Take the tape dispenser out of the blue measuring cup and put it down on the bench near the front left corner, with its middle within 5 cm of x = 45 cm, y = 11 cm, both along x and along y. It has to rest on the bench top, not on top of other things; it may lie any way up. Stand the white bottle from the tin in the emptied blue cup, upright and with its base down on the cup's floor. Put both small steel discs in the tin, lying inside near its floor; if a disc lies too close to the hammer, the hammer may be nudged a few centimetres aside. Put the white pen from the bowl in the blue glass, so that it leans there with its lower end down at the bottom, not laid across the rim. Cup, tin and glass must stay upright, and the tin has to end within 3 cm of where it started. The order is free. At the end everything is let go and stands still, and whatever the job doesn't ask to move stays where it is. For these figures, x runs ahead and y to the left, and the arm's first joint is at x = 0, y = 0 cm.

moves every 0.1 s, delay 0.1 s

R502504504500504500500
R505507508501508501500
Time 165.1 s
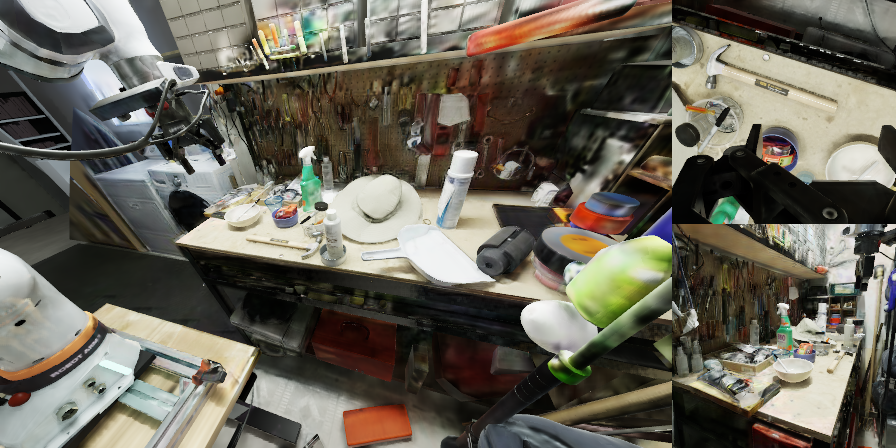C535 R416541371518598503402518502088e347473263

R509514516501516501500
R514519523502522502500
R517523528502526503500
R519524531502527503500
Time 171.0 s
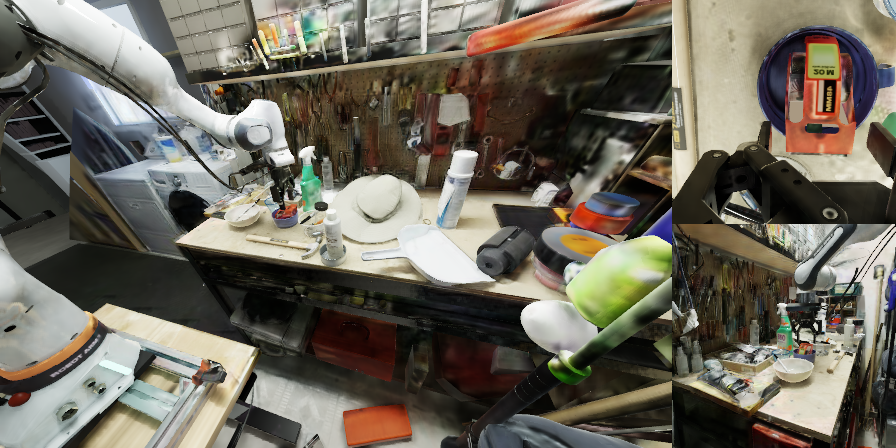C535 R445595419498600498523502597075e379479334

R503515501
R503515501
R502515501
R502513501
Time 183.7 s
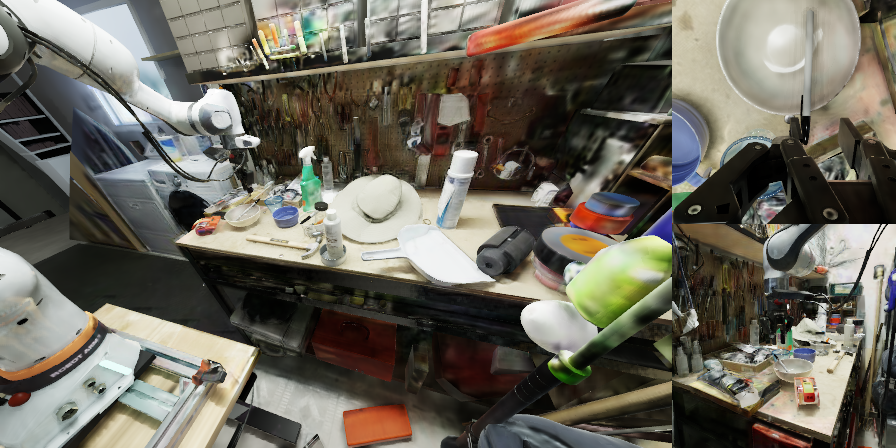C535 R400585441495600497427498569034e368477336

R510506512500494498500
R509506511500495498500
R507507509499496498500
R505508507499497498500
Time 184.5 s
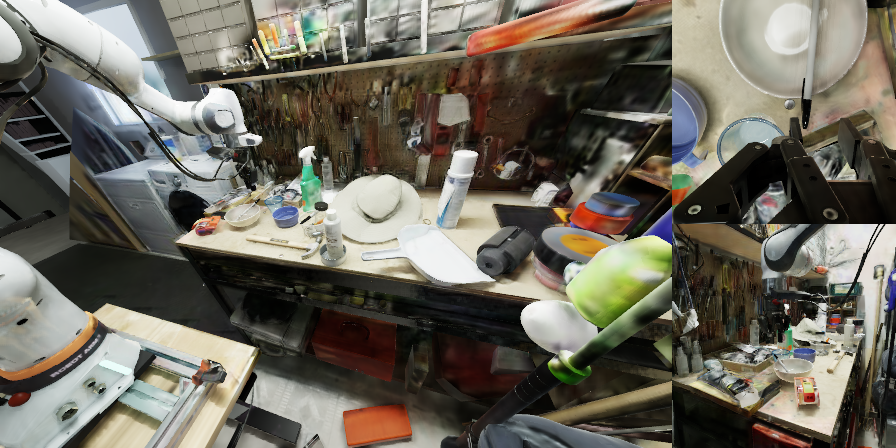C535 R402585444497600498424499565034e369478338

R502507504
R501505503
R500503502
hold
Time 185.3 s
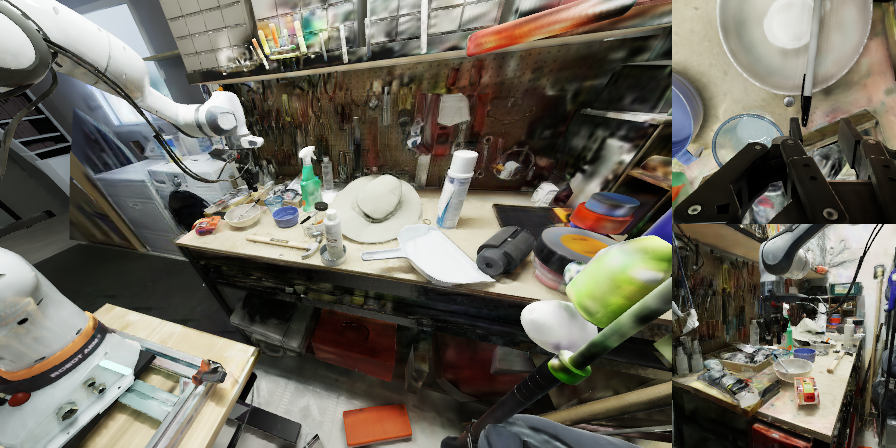C535 R403587445497600497423500564034e369480340

R500499498
R500499498
R499499498
R499499499
hold
R500513498500506500500
R501527496500512500500
R501537496500512500500
R500544499501510500500
R499538502502506500500
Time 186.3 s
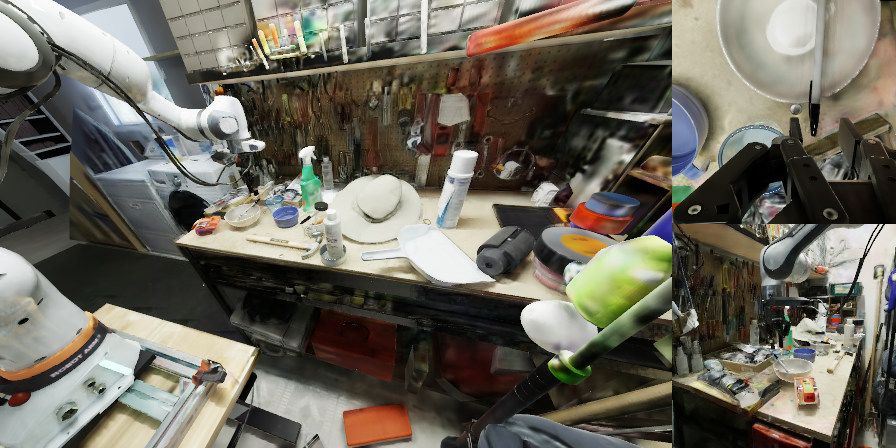C535 R404592443497600495427501568034e370480341

R498530504502505500500
R498520505503504500500
R498513505503504499500
R498508504503504499500
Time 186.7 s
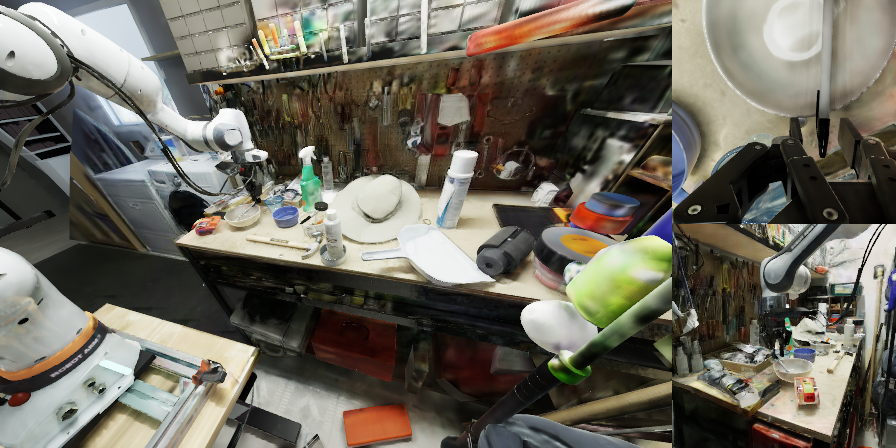C535 R404599443497600495428501570034e371483344

R498507504503504500500
R498506503503503500500
R499507503503503500500
R499507503502503500466
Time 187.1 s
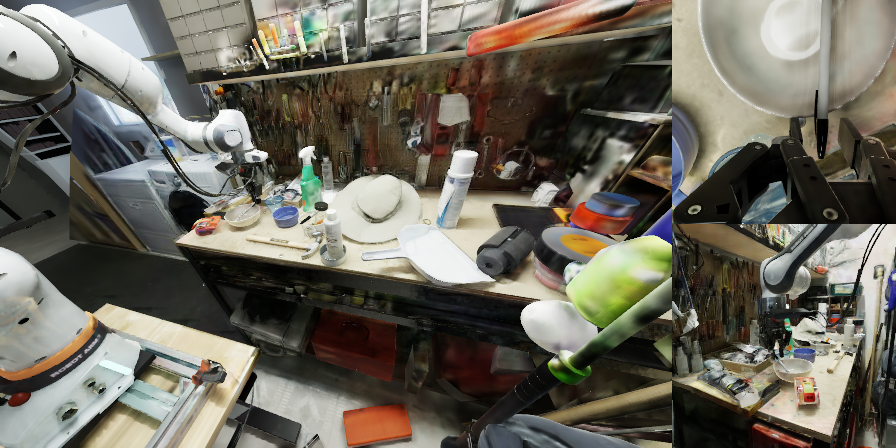C535 R404600443497600495428501570034e371483344

R499506503502503500466
R499506503502503500469
R499506503502503500479
R498506503502503500490
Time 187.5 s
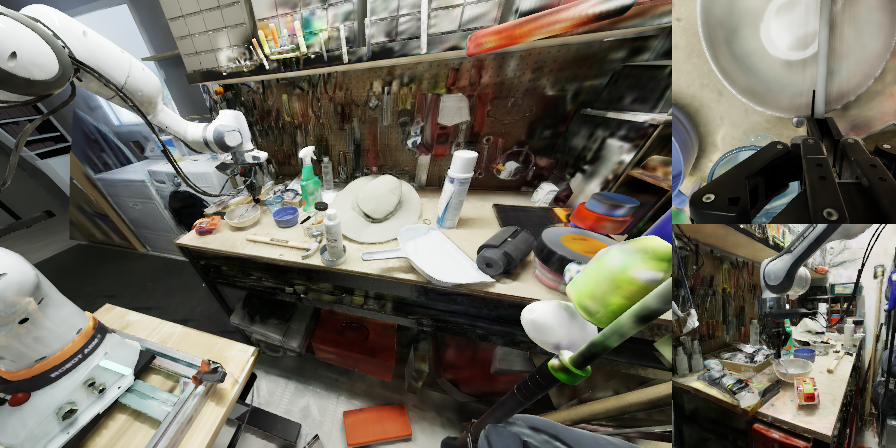C535 R404600444497600496429501570009e371483344

R498505502502502500493
R498505501501502500493
R498504500501501500493
R498503499
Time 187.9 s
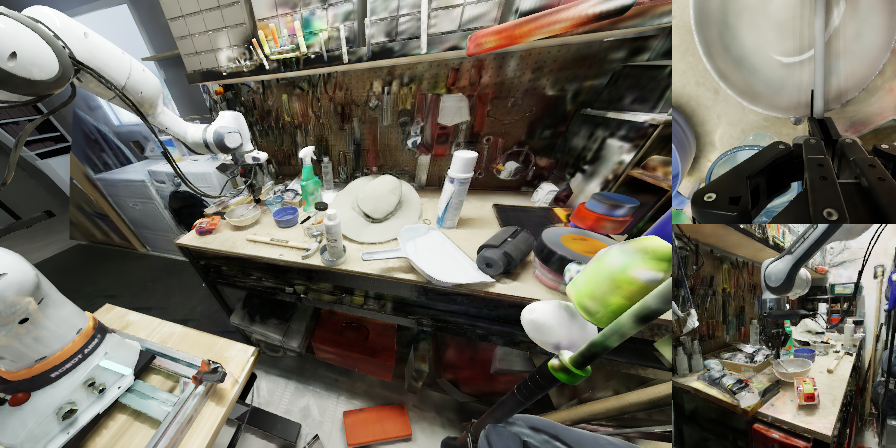C535 R404601444498600497430500572008e371483344

R497503499
R497502498
R497502498
R497498497
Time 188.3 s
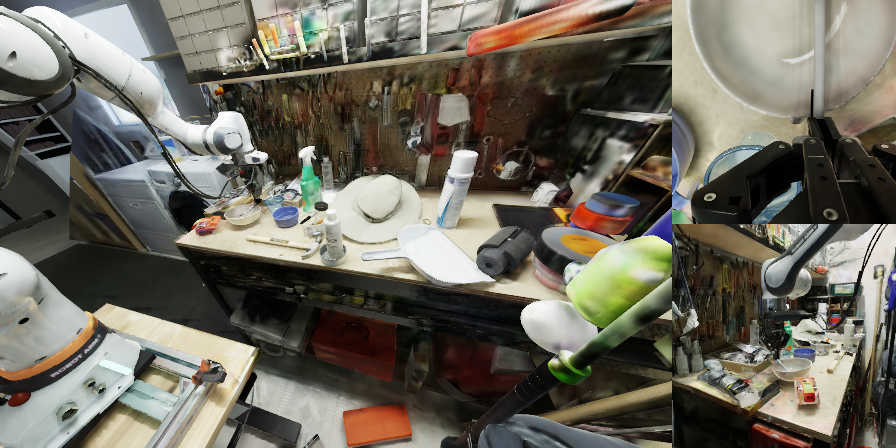C535 R404601445498600498430500572008e370483344

R497494497
R498482498
R499471499
R500459498
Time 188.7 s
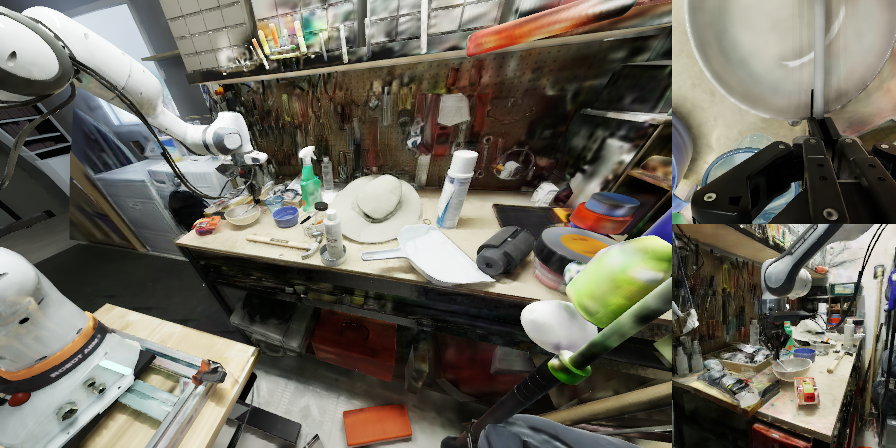C535 R403601445498600498430500572008e370482344

R501448498
R503454498
R504463499
R504475498
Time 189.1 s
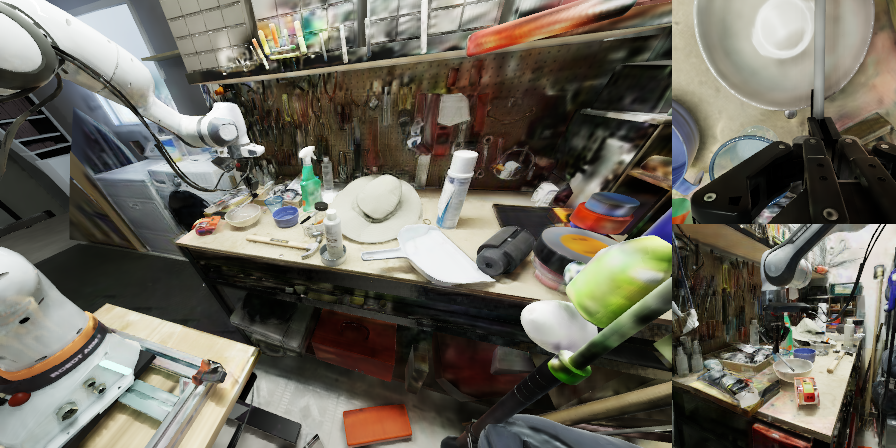C535 R402593445498600499430499572008e369480341

R504483499
R504485499
R504485499
R504486500
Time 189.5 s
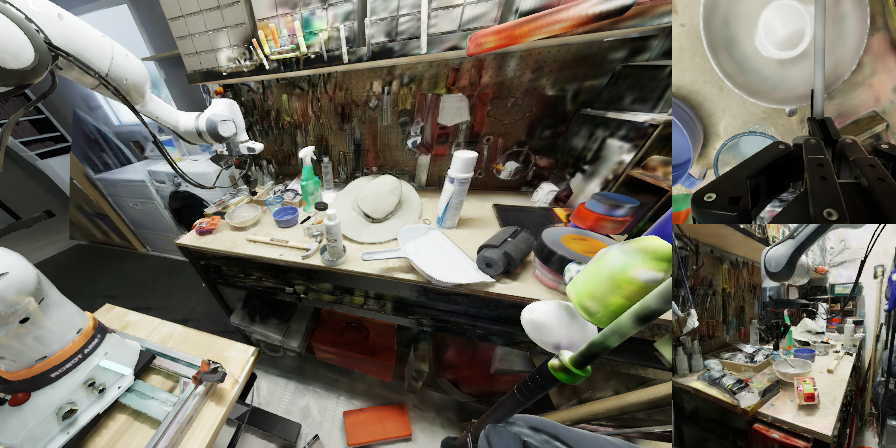C535 R402591444497600498431500572008e369480340

R504488500
R502493500
R502497500
hold
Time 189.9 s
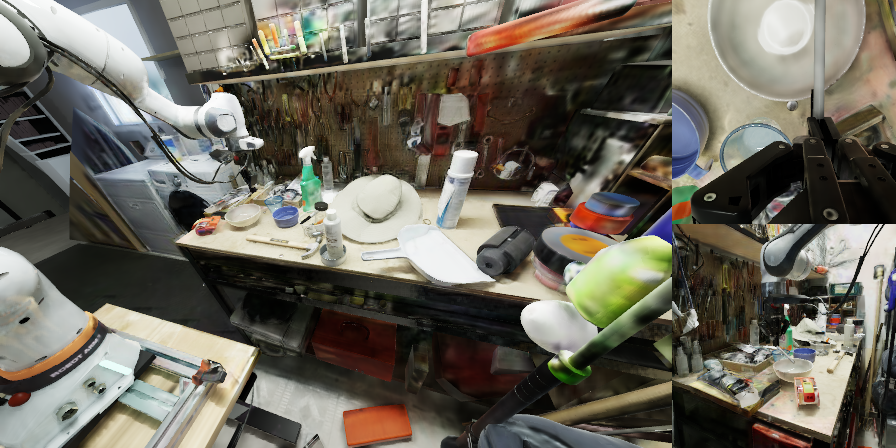C535 R403588444497600498431500572008e369479339

R501502499
R501503500
R501503500
R501503500
R501503500
R501503500
R501503500
R501502500
R501502500
hold
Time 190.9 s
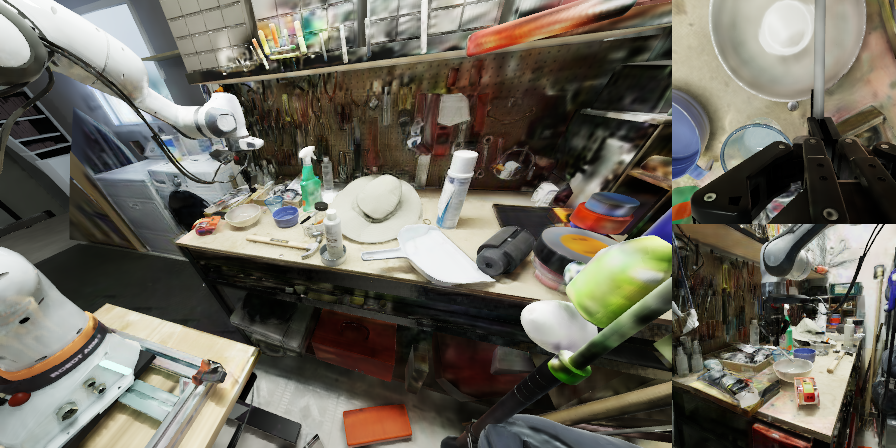C535 R403588444497600497431500572008e369479339

hold
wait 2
R506495503503500498493
R511490504505500496493
R520481508509500492493
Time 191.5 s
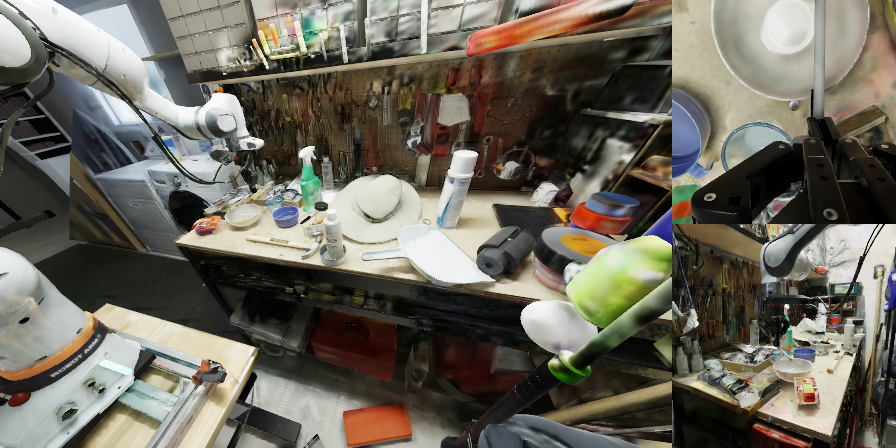C535 R404588445498600498430500572008e369479339

R526473509512500489493
R530467508514501486493
R530464506515501486493
R529463504516502486493
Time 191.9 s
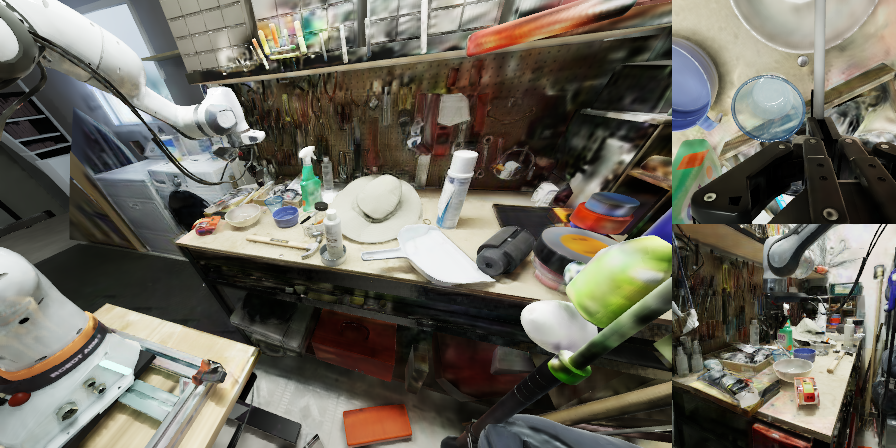C535 R413582449510599509429501570008e369478337

R527463504516503486493
R528466504516503486493
R529470505516503486493
R528487506516502486493
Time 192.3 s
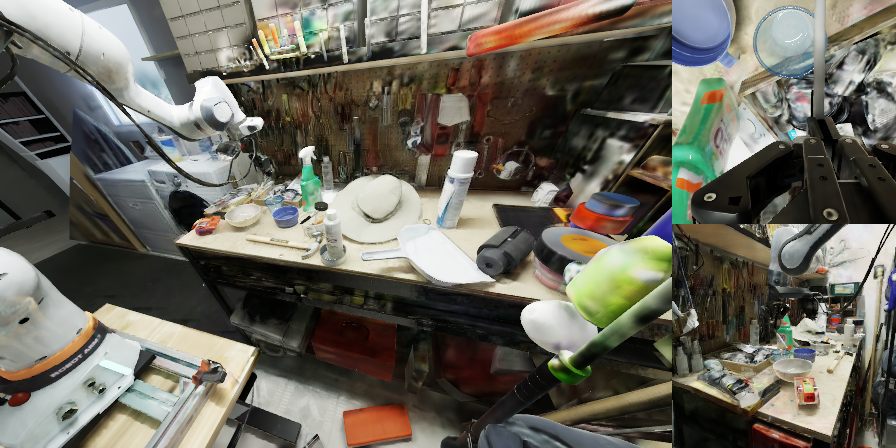C535 R422573452523595522428501570008e368475332

R526503506516502487493
R515521503515502489493
R505530501513502491493
R498531502510502494493
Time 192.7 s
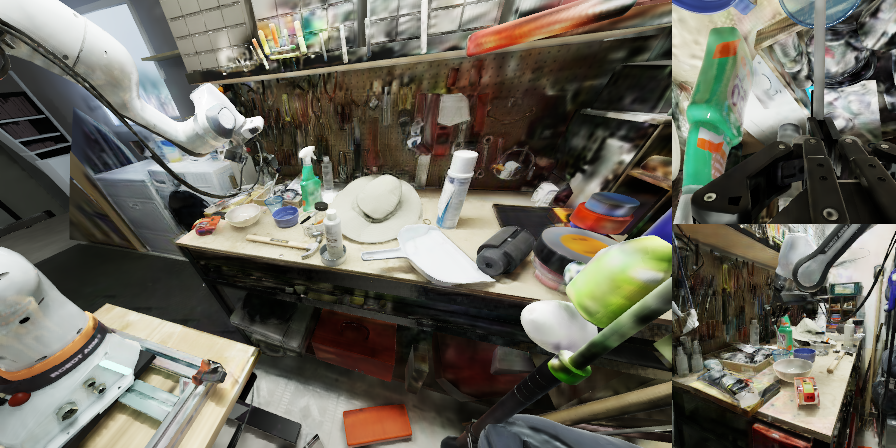C535 R433571454537586535428503570008e369474331

R494527503507502498493
R495520504505502500493
R496514504504502501493
R497511504503502501493
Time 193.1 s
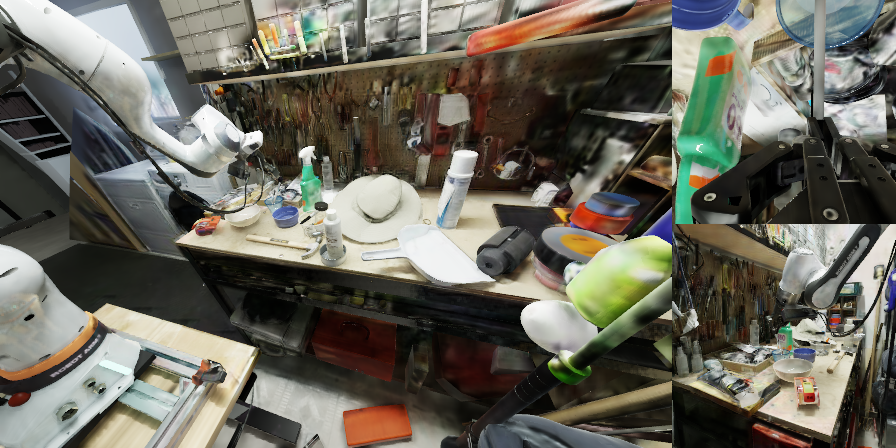C535 R433581454542581540429502570008e369476334

R498509503503502501493
R498508503503502501493
R498508503503502501493
R497508503503502501493
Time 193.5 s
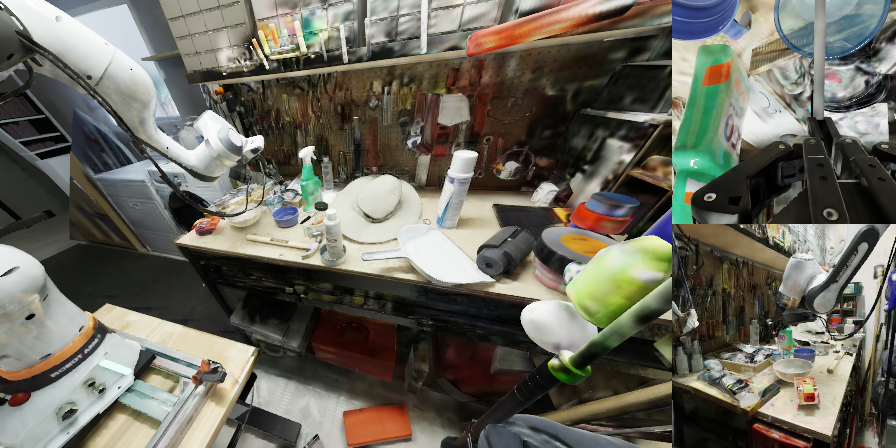C535 R433585454542581540429502570008e369478336

R497507503503502501493
R497504503503502501493
R497501503503502501493
R498499503503502501493
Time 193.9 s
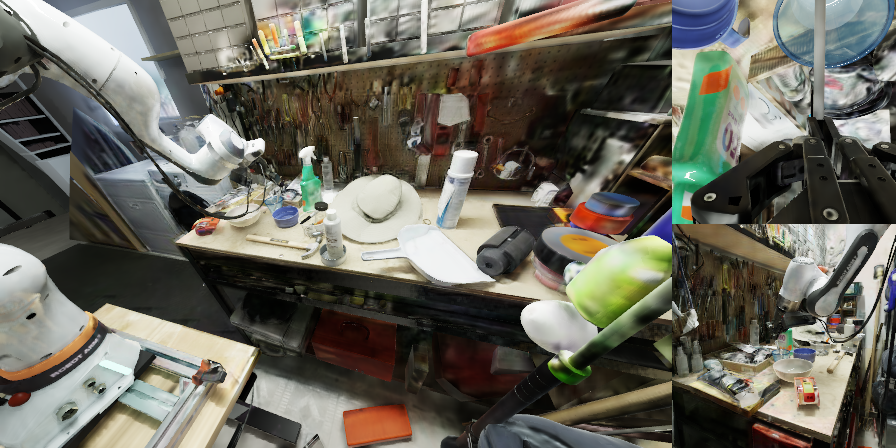C535 R433587454542581541429502570008e370478338

R498498503503502501493
R498498503
R497499503
R498500502
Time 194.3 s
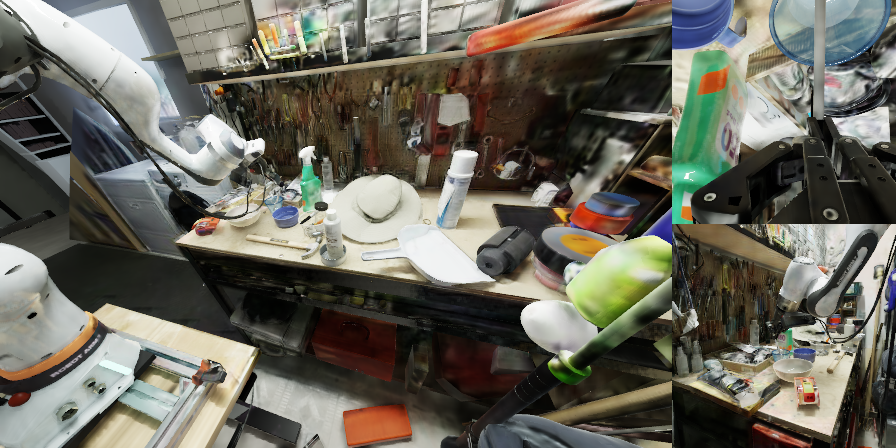C535 R433587455542581542430500571008e369478338

hold
hold
hold
hold
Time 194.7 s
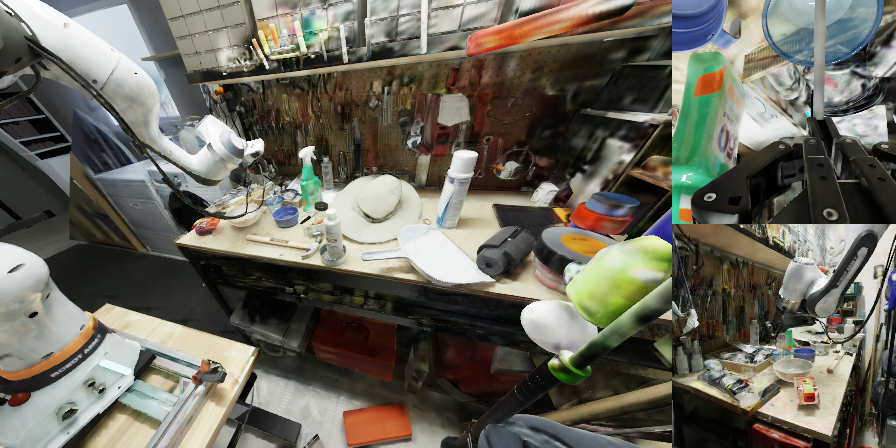C535 R432587455542580542430499572008e369479338

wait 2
R500500500499499500523
R500500500499499500523
R500500500499499500522
R500500500499499500511
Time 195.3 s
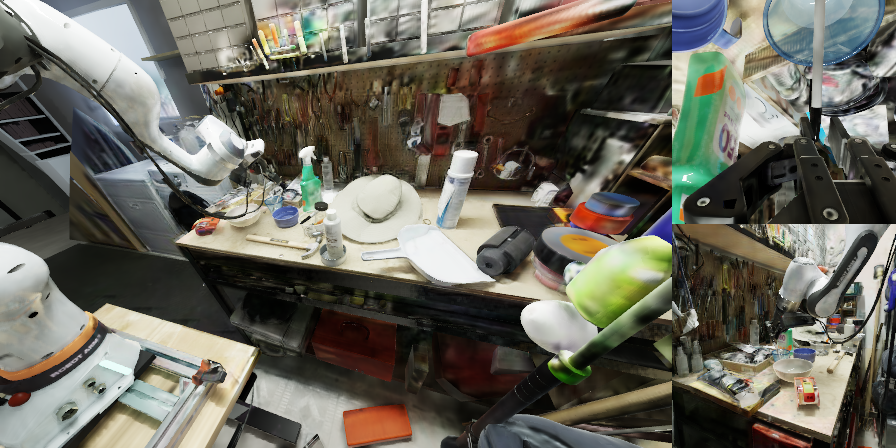C535 R432587455542580542430499572024e369479338

hold
hold
hold
hold
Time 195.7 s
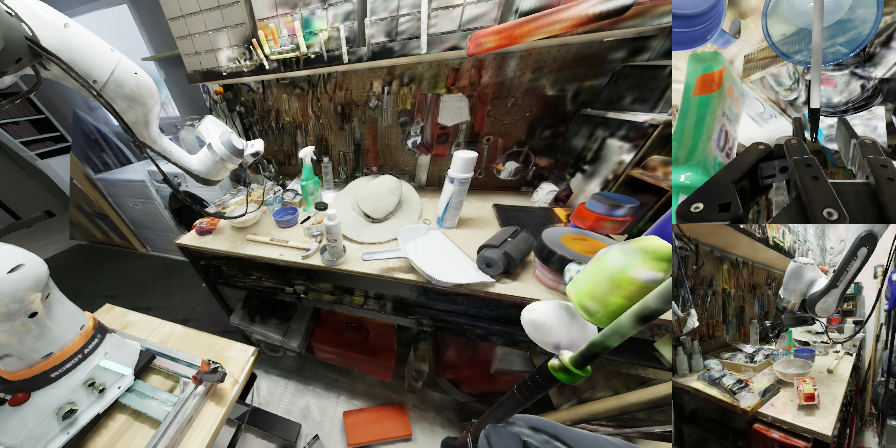C535 R432587455542580542430500571030e369479338

hold
hold
hold
hold
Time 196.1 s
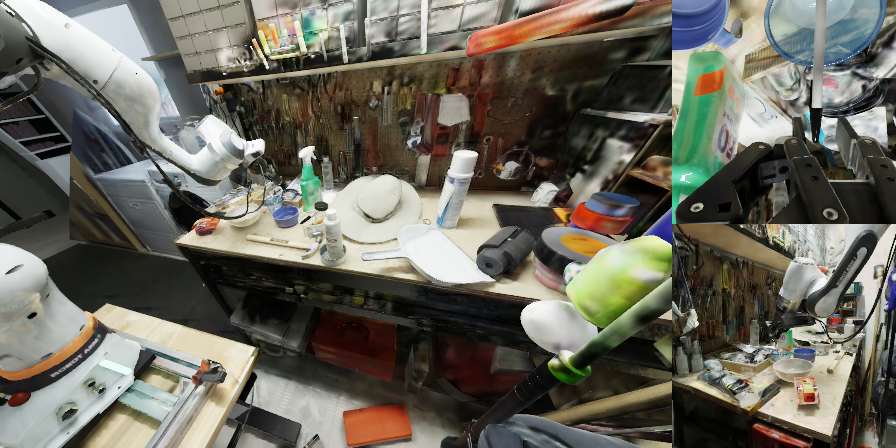C535 R432587455542581542429500571030e369479338

R496488492
R493478484
R500475471497500502505
R506475459495500504505
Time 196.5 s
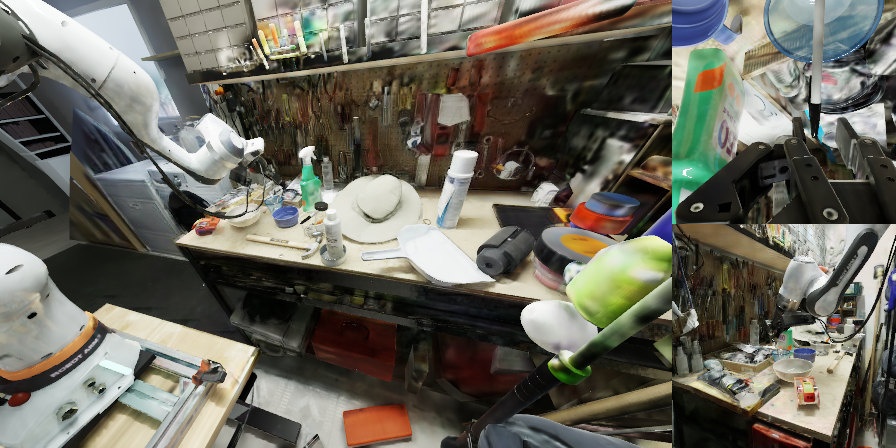C535 R432586455542580542429500571030e369478338

R514480450494499506510
R519484447493499506506
R519488447493499506505
R519490449493499506506
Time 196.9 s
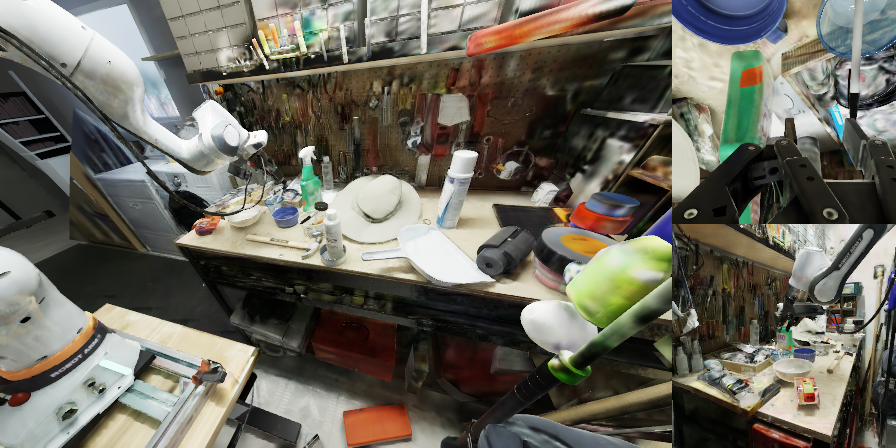C535 R438579444537585538429500571041e370474328

R518491451493498506506
R519491453494498506505
R520491453494498506506
R520491453494498506506
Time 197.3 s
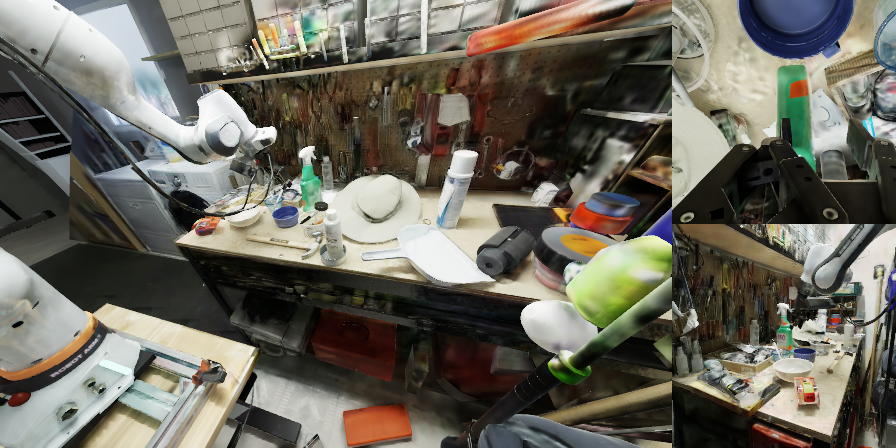C535 R446577431532589532428500570047e370471322

R520490454494499506506
R521490454494499506506
R523490454494499506506
R524490455494499505500
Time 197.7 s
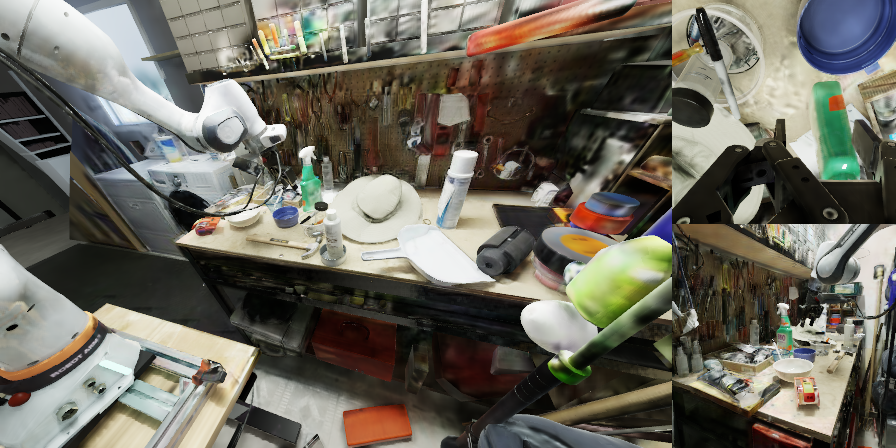C535 R453576418526593527427500569057e370470317

R526489457494499505505
R528489458494500505505
R528488460494500506500
R529489460494500506506
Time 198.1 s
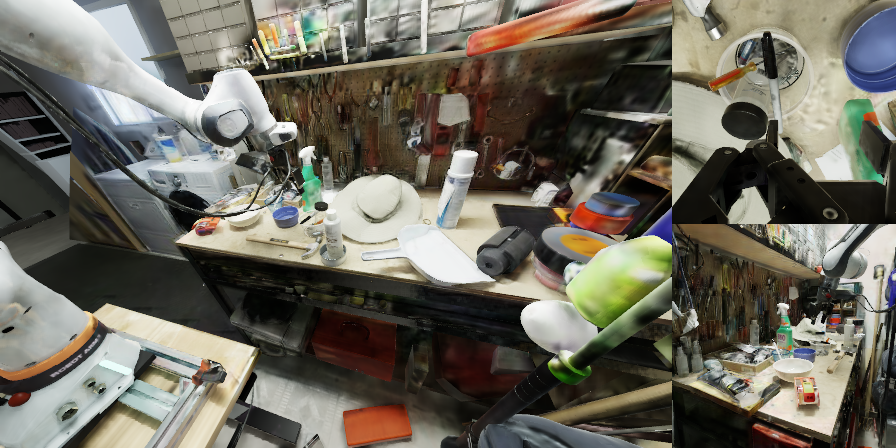C535 R460574407521595522426501567065e370469314

R530489460494500506506
R531489460494500505505
R532490460494500505506
R533491461493500506506
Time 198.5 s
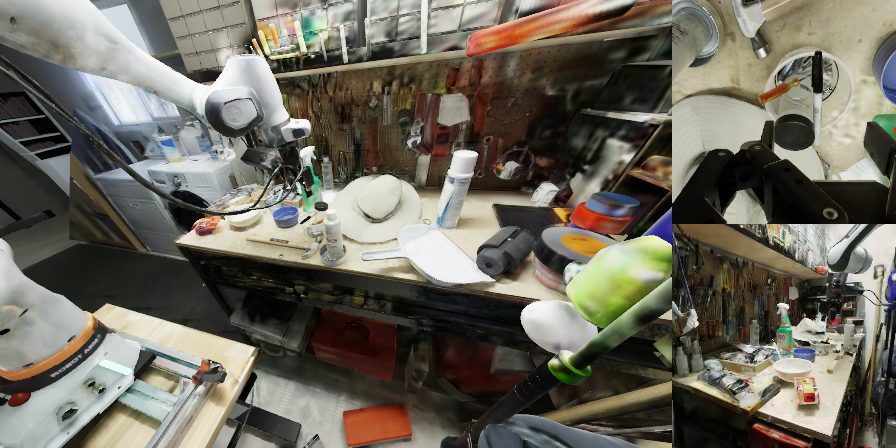C535 R467572395515598516425500567071e372469312

R534493462493500506500
R536494463493500505505
R537495463493500505505
R536496465493500505500
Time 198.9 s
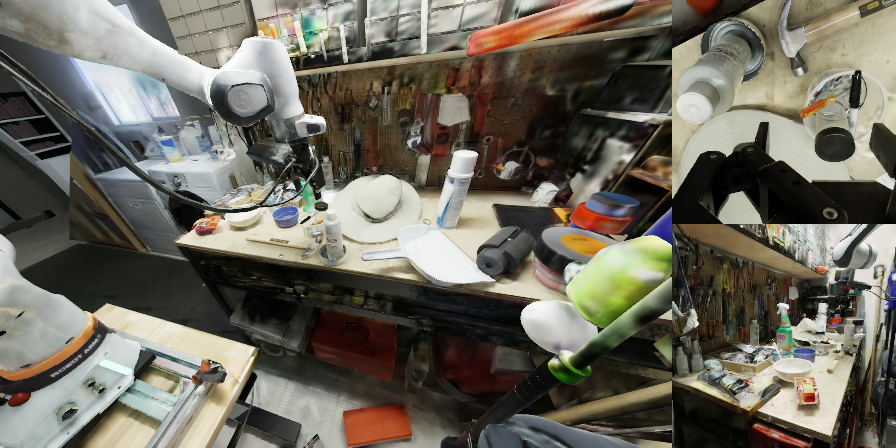C535 R475569383509599511424499565078e374469311

R529497474494501504500
R527498478495501503506
R524498482495501502506
R522498482496501502505
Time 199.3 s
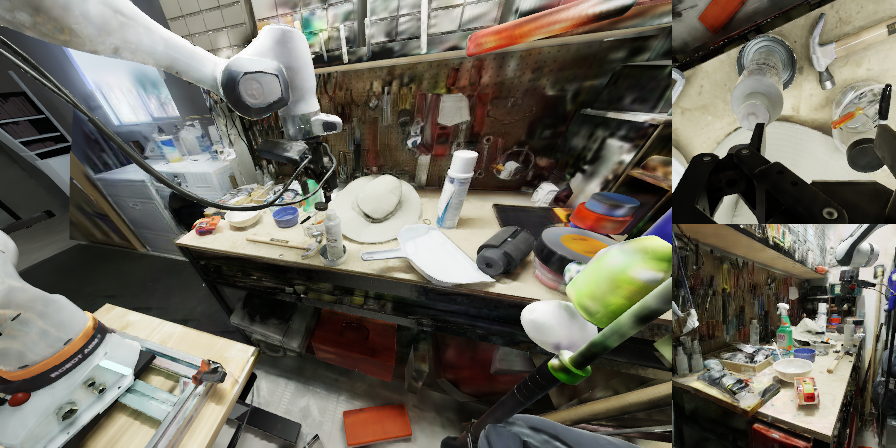C535 R482568373503600506423499564086e378471313

R521498483496502502500
R519498485496502502500
R518498487497502501500
R516498488497502501500
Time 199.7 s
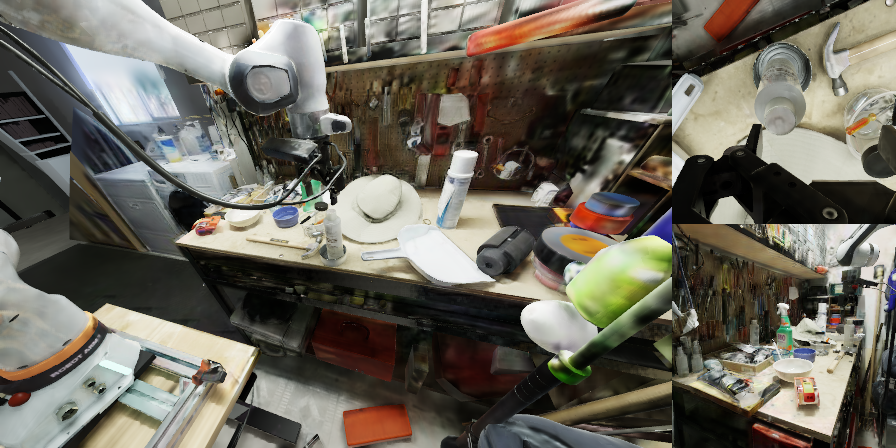C535 R485567369501600504423499564088e380472315

R516499489497502501500
R515499488497502501500
R515498489497502501500
R513499491497502500500
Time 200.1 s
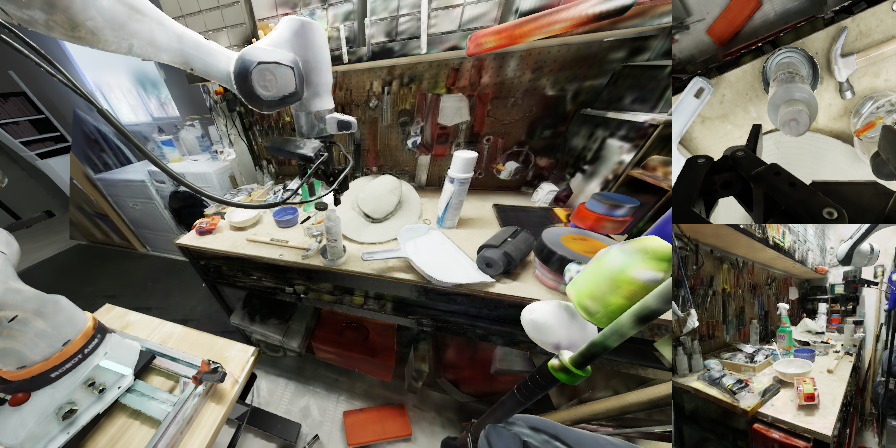C535 R488567367500600502423498564088e382473316

R511499493
R510499495
R509499495
R509499495
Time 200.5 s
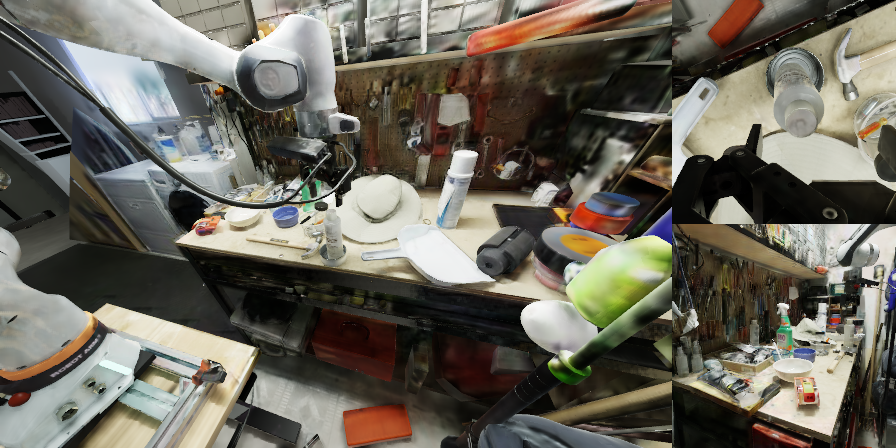C535 R489567366499600501423498564088e382473316

R508499495
R508499496
R505500497
R503500499
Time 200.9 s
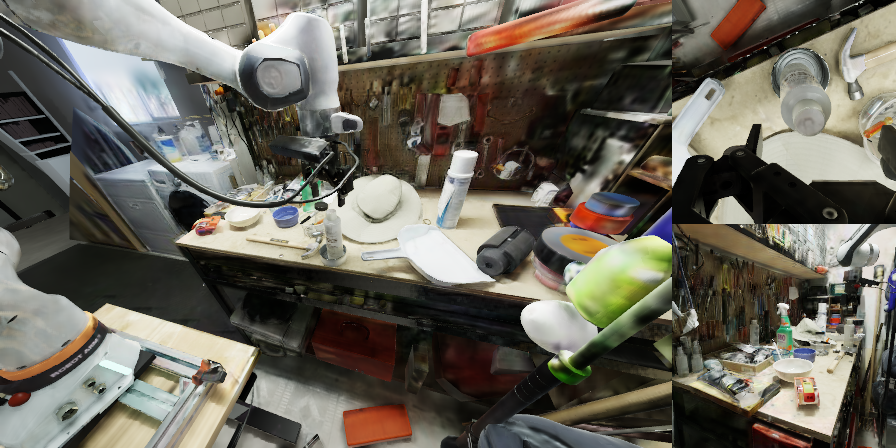C535 R490567365499600501423499564088e383474317

hold
hold
hold
hold
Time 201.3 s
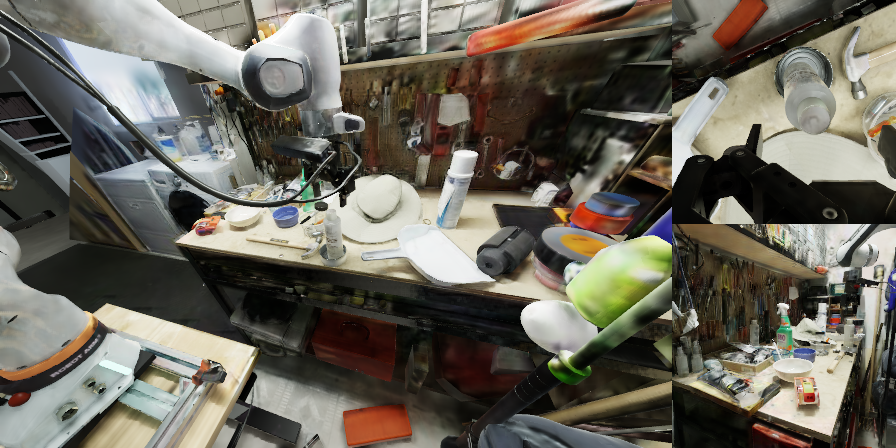C535 R491567365500600500424500565088e384474317

hold
hold
hold
hold
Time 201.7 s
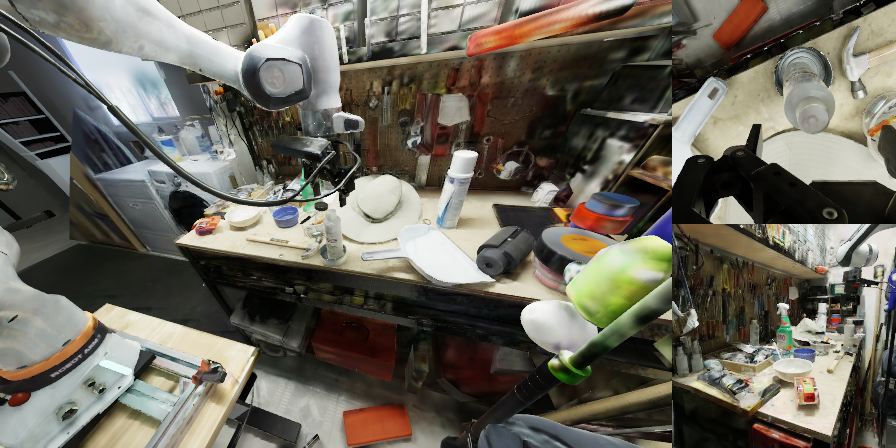C535 R491567365500600500424500565088e384474318

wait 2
R499513499
R499527499
R499542499
R501552501
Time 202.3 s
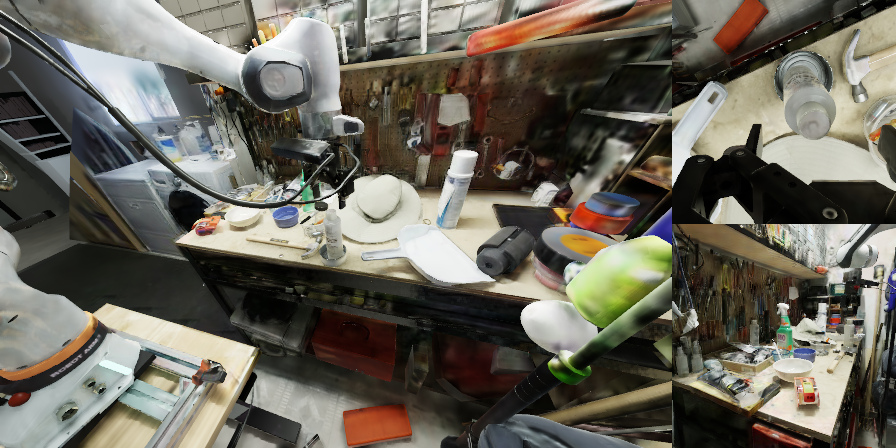C535 R490569364499600499424500565088e384474318

R503547502
R502536504503499499500
R502524506504499499500
R502515506504499499500
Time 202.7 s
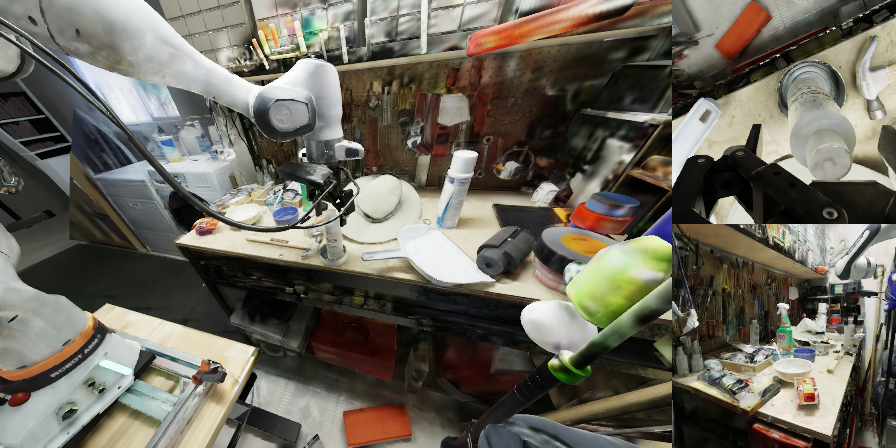C535 R490581363499600496424502566088e386476321

R501510506504499499500
R501508506504498499500
R501508506505498499500
R501507506505498499460
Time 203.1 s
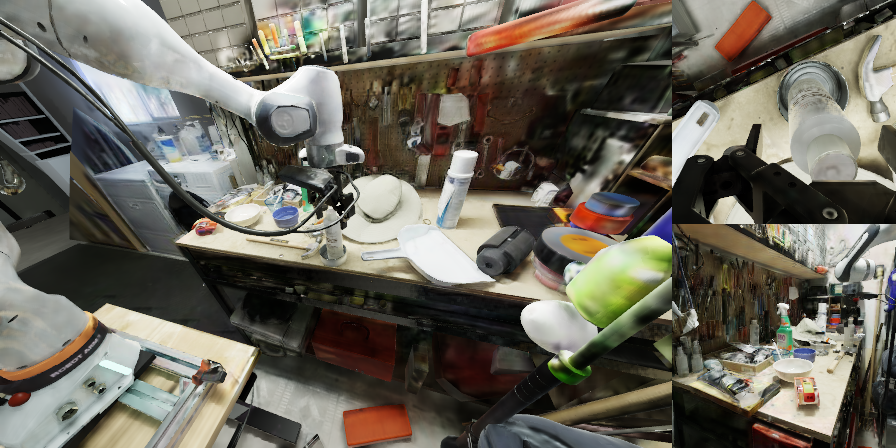C535 R491583363499600496425502566088e387477321

R501507506504498499460
R501507506504498499460
R501506506504498499460
R501506504504498499460
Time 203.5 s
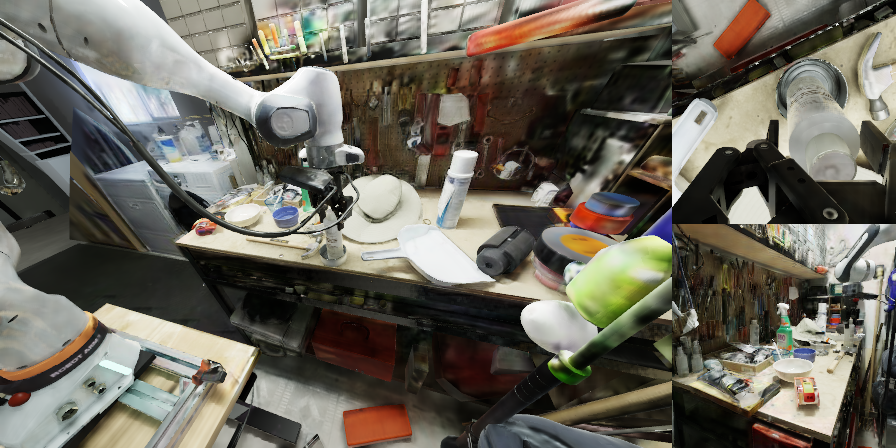C535 R491584364499600497425501566064e387477321

R501504502502499499460
R500503500502500500460
R499504500501500500460
R498503499501500500460
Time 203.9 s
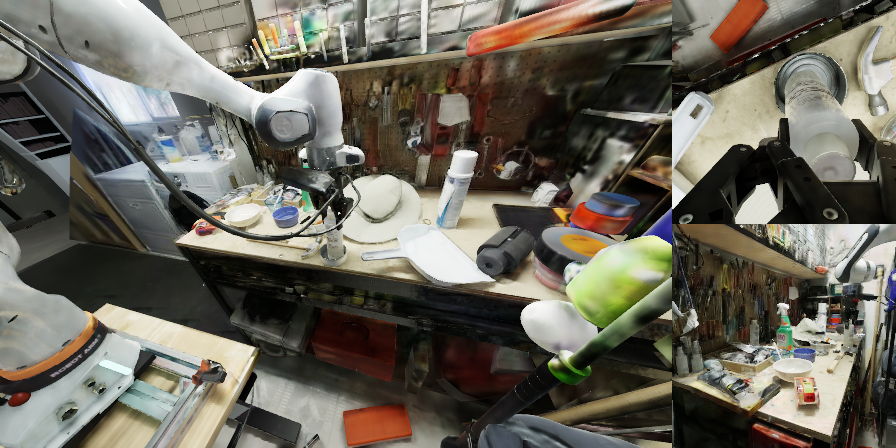C535 R491584365500600500424500565050e387477321

R498503500
R498503500
R498503500
R498503499
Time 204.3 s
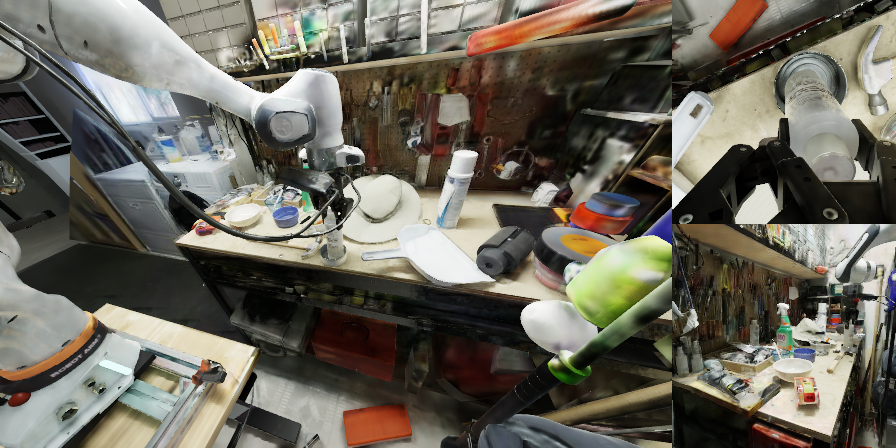C535 R491584365500600500424500565050e387477321

R498499499
R498495499
R499484500
R499473500
R499461500
R499449499
R498455497
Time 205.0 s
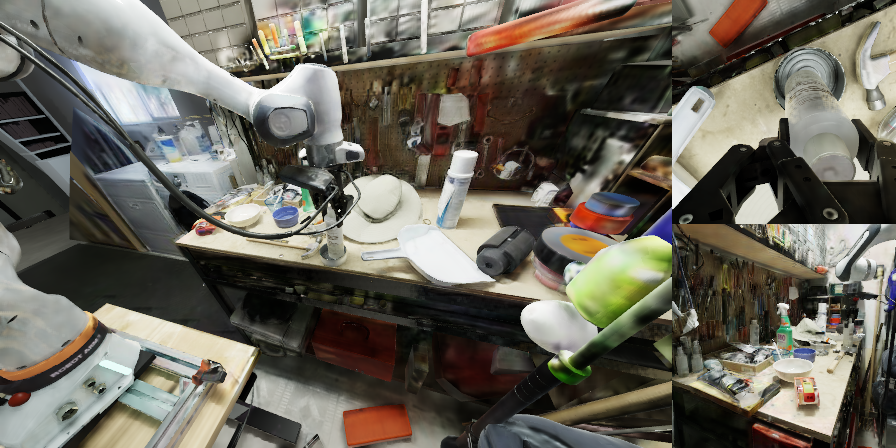C535 R492581366501600502424500565050e386476320

R497466496
R498478494497501501490
R498486493496501502490
R499489493496501502490
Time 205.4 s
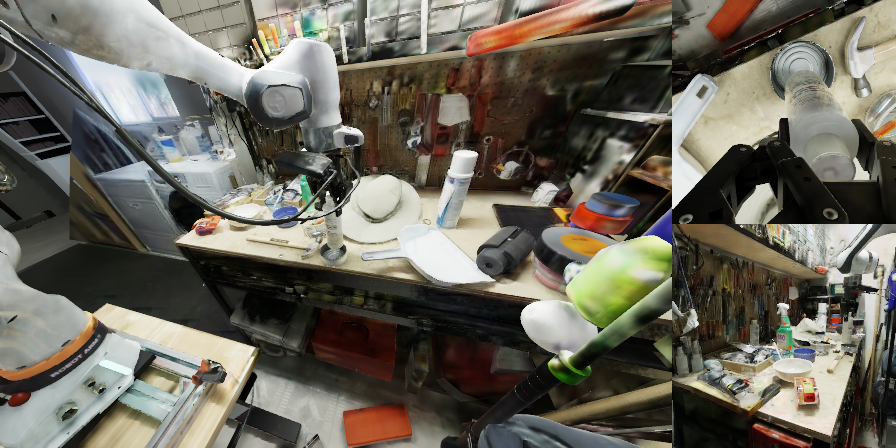C535 R491574367501600504423498564050e384475318

R499488493496501501490
R501489494496501501490
R501491496497502500490
R500495498
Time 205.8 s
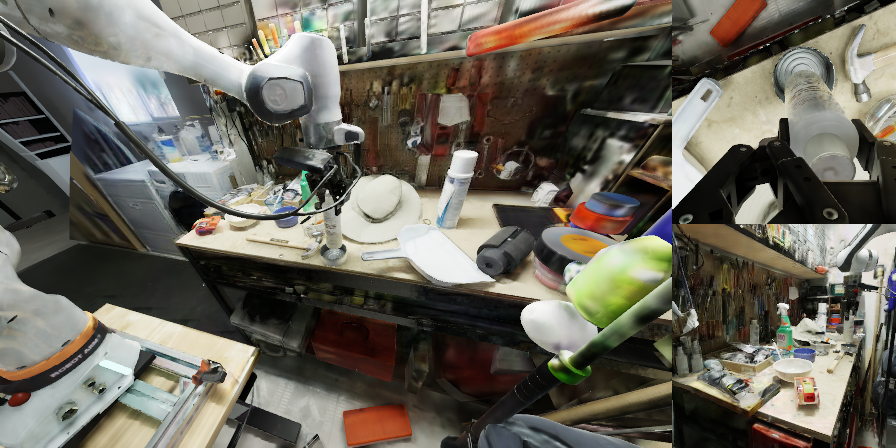C535 R491572365500600501423499564050e385475318

R500498499
hold
hold
hold
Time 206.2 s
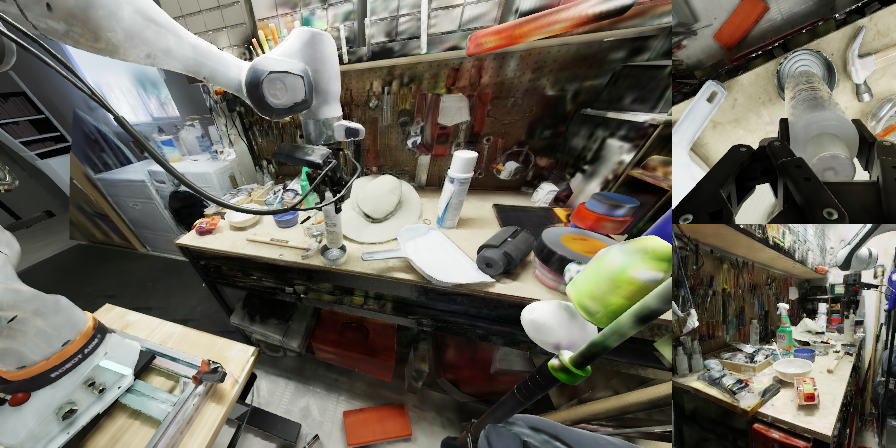C535 R491571365500600500424500565050e384475318

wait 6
R489497510
R480493520501499500490
R470489529
R464485533
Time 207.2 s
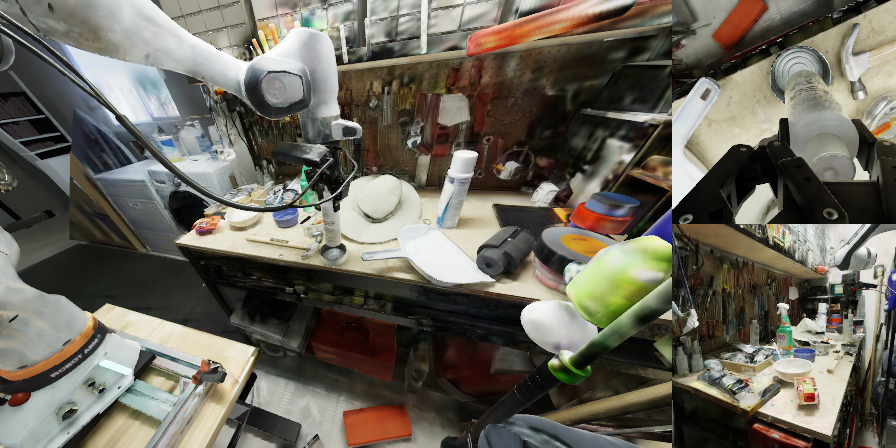C535 R490571367500600499424501565050e384474318

R462484532
R462484531
R462486530500499501490
R463487529
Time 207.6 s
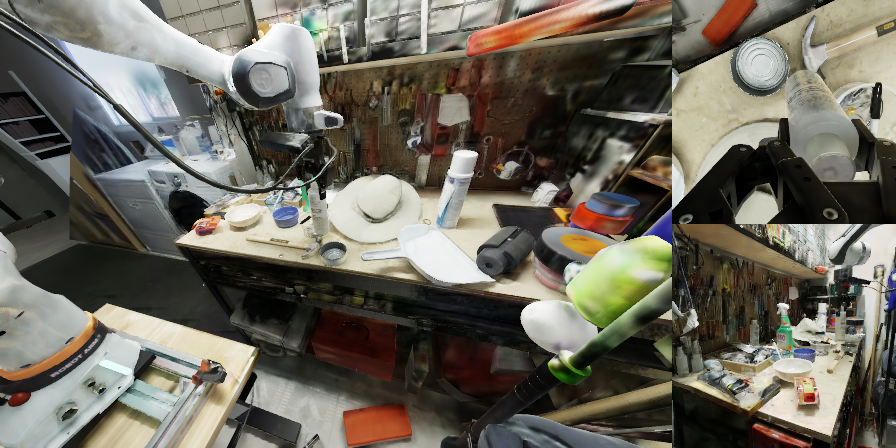C535 R480566379500600500423500564050e379472318

R464490530
R464492532
R465494531500499500490
R464496532
